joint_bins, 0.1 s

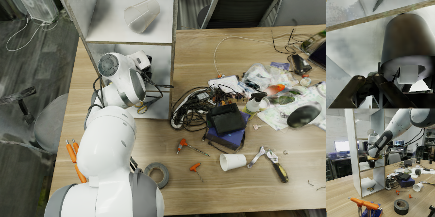R joints 13 34 -11 -91 -19 156 40, 818 36 356, 53 -18 -83, 33 95 0, 59. Camera 225 -68 1155, 46 1 -89, 1 -100 0

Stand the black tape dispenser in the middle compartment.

129 128 127 128 129 128 128 54
